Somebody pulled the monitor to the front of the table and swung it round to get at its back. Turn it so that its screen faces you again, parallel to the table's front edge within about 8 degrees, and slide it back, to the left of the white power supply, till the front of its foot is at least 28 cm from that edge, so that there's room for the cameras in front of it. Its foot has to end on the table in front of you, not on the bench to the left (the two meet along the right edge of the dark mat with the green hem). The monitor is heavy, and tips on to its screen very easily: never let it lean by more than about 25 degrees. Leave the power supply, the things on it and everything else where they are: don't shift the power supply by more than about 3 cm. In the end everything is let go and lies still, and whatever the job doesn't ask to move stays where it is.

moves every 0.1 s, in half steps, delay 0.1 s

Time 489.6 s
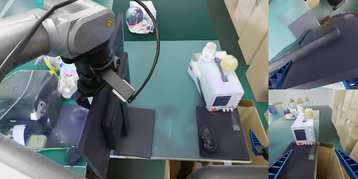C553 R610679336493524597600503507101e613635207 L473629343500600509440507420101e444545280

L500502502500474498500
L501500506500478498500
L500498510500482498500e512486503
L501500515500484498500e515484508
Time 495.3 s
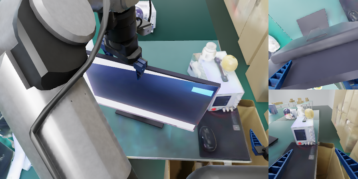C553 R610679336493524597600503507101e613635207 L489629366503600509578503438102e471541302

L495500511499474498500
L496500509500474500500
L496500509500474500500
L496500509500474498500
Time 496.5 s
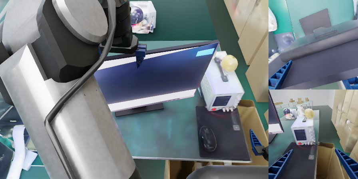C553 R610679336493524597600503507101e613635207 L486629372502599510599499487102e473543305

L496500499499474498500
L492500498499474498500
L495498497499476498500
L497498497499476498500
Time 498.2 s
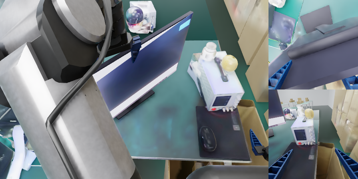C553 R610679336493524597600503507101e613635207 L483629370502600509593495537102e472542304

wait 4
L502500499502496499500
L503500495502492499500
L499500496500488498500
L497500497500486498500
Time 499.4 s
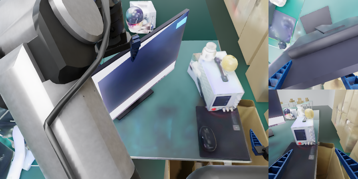C553 R610679336493524597600503507101e613635207 L483629370502600510591494540102e472541303

L492502506502504500500
L493502504502506500500
L492502506500506500500
L492502506500504500500
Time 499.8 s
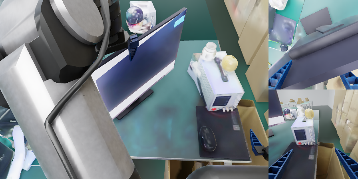C553 R610679336493524597600503507101e613635207 L481628372502599510593494535102e472543304

L495504505500504500500
L495502503500506502500
L493502504
L494502507500502500500e491510502
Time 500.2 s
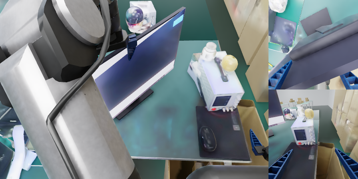C553 R610679336493524597600503507101e613635207 L480628373502599510595495532102e472544305

L493504504500502500500e489510502
L493502504502502500500
L498502500501508502500
L503502497501514502500
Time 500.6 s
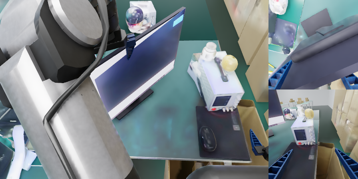C553 R610679336493524597600503507101e613635207 L479629374501599511596496529102e471545305

L507500496500514500500
L502498499501534502500
L500500500501554506500
L499502498500572508500
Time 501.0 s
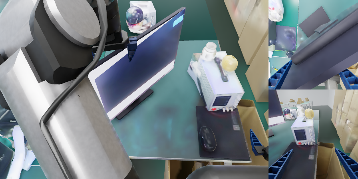C553 R610679336493524597600503507101e613635207 L480628374502599511600498507102e470545305

L500502498502586509500
L500502498502592509500
L500504498500596510500
L500504498500598510500
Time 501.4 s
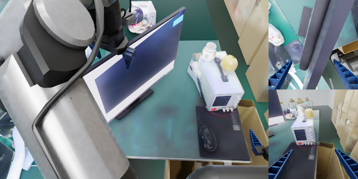C553 R610679336493524597600503507101e613635207 L480628374502599511582505443102e469547305

L500502500502598511500
L500502498502594511500
L501502496502590509500
L499504496500578508500
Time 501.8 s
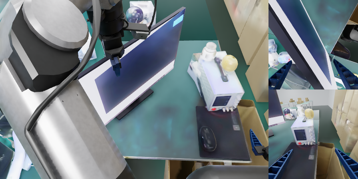C553 R610679336493524597600503507101e613635207 L480628374501599511521511403102e467548305

L499504498501568506500
L500502498501554504500
L499502498501538504500
L500502498500520502500
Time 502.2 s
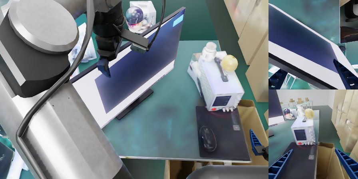C553 R610679336493524597600503507101e613635207 L479628374502599511474511404102e465549304

hold
hold
hold
hold
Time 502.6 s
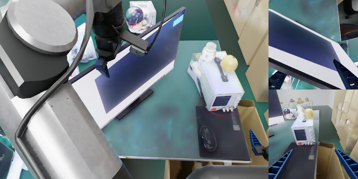C553 R610679336493524597600503507101e613635207 L480628374502599511468511406102e464549304

L500502498500508502500
L500504498499518504500
L502504500499522504500
L504502501499522504500
L509500506501518502500
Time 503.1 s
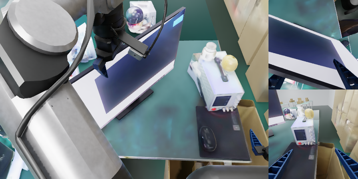C553 R610679336493524597600503507101e613635207 L480629374501599510456510411102e465549304

L512500511501514502500
L511500513501514502500
L515500514503518503500
L518502512504520501500
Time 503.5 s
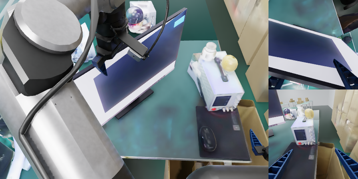C553 R610679336493524597600503507101e613635207 L480629375500599511447509415102e466550305

L516502512504520501500
L508502518503522503500e515496506
L502502525505524503500e515498508
L501500531509522506500
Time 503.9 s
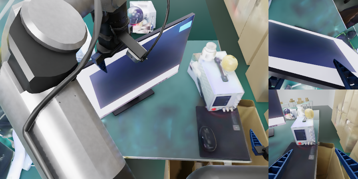C553 R610679336493524597600503507101e613635207 L481629377501599513437510423102e467550306

L501500531509522504500
L502502519505514503500
L505500522505514503500
L506500528507518504500
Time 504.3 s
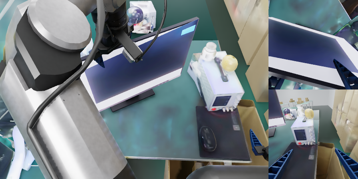C553 R610679336493524597600503507101e613635207 L480629383499598517427511433102e468550307

L507500524508514502500
L509500523507514504500
L509500523507516504500
L511500525507516504500
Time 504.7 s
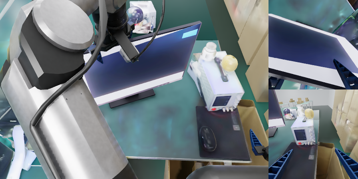C553 R610679336493524597600503507101e613635207 L479629387498598522420511441102e469551308

L510500517506510501500
L513498515506510501500
L511500515503512503500
L510500519505512503500
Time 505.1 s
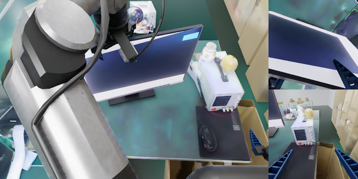C553 R610679336493524597600503507101e613635207 L480629390498597525416512447102e469552308

L510500517506510501500
L512500511504510501500
L512500509504510501500
L512500511503510503500
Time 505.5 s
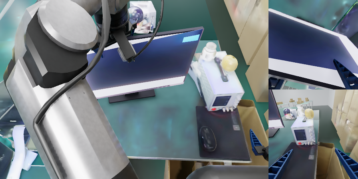C553 R610679336493524597600503507101e613635207 L480629392497596528413511451102e470552309

L511500513503510503500
L513500513503510503500
L512500511504508501500
L514502511504510501500
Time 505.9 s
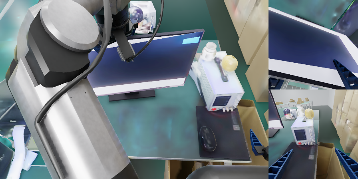C553 R610679336493524597600503507101e613635207 L480629394497596529411510456102e470553309

L512502509502508500500
L512502509502508500500
L512500509503508503500
L514500511503510503500
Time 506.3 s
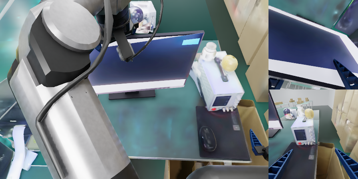C553 R610679336493524597600503507101e613635207 L481628396497595531409510459102e470553309

L514502509501510502500
L514502509504510501500
L513502507504508501500
L512502503
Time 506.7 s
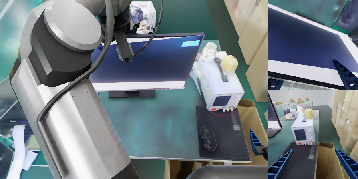C553 R610679336493524597600503507101e613635207 L481628397497594533407509464102e471553310

L512502501
L512502501
L510502500
L510502500
L512502501
L512502501
L510502500
L510502500
L512502501
L512502501
L510502500
L510502500
L512502501500506500500
L514502503500510502500
L513502505501510502500
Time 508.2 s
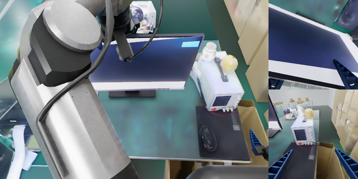C553 R610679336493524597600503507101e613635207 L482628398497594533407509466102e471553310

L511502507501508502500
L508502510503496497500
L509500516504482491500
L505498524505474489500
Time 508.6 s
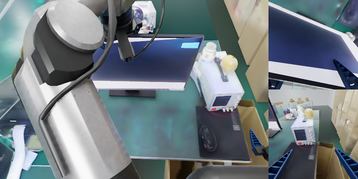C553 R610679336493524597600503507101e613635207 L484629399498594535407511465102e472554310

L498498528507472489500
L500494518508478492500
L496488507507486496500
L495478497504492499500
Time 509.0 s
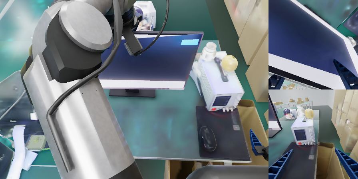C553 R610679336493524597600503507101e613635207 L485628403498592539415519451102e474555311

L496472491
L497470487
L495470487
L494470488
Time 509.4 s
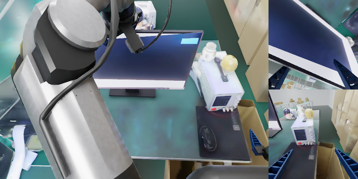C553 R610679336493524597600503507101e613635207 L485623401498592540416520449102e472551309

L496478491500498500500
L496478491
L494474488
L496468489e486492489
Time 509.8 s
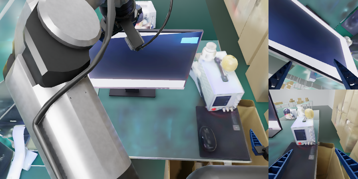C553 R610679336493524597600503507101e613635207 L485619399498592540417520449102e471549307

L496470489e486492489
L500472490
L496470489
L498472491
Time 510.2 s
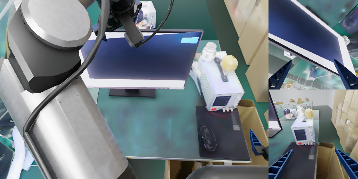C553 R610679336493524597600503507101e613635207 L485613397498592540417520448102e469547305

L498474489
L498472489
L498468489
L500468490
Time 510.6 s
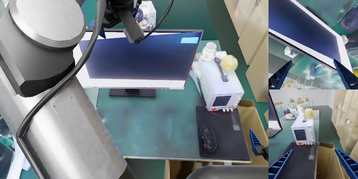C553 R610679336493524597600503507101e613635207 L484609395497592540417520448102e469545304

L501470488
L500480492
L499490498
L496496499
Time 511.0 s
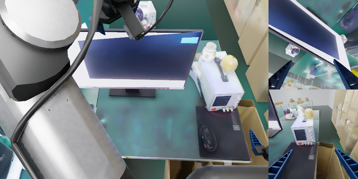C553 R610679336493524597600503507101e613635207 L485604393498592540417520449102e468543302

L496496499
L496496499
L498496500
hold
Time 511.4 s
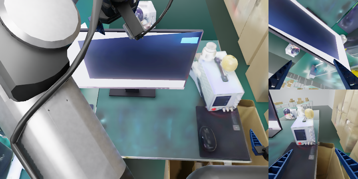C553 R610679336493524597600503507101e613635207 L485604393498592540417520448102e468543302

hold
hold
hold
hold
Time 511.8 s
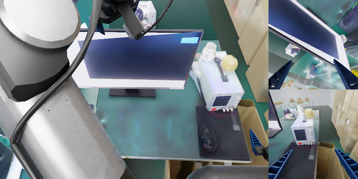C553 R610679336493524597600503507101e613635207 L485604393498592540417520448102e468542302

hold
hold
hold
hold
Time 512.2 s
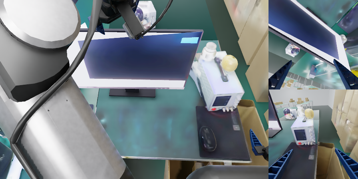C553 R610679336493524597600503507101e613635207 L485604393498592540417520448102e468542302

done
